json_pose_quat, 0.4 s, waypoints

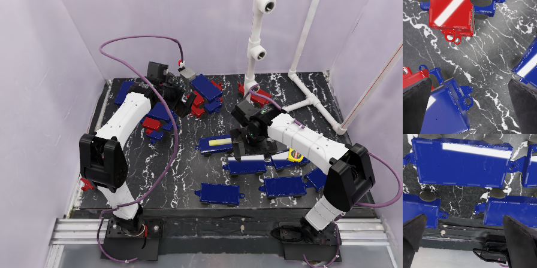R 233 -112 143, 21 1 -98, 17 -98 3, 91. L 430 153 200, 55 -47 -69, -70 -71 -7, 92. Camera -175 15 939, 53 6 -84, 4 -100 -5
{"right": {"position": [0.233, -0.112, 0.143], "rotation": [0.004, 0.991, 0.088, 0.105], "gripper": 0.091}, "left": {"position": [0.430, 0.153, 0.200], "rotation": [0.119, 0.847, -0.359, 0.372], "gripper": 0.092}}

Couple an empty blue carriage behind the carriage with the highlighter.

{"right": {"position": [0.288, -0.050, 0.142], "rotation": [0.005, 0.886, 0.456, 0.088], "gripper": 0.092}, "left": {"position": [0.522, 0.265, 0.233], "rotation": [0.084, 0.854, -0.226, 0.462]}}
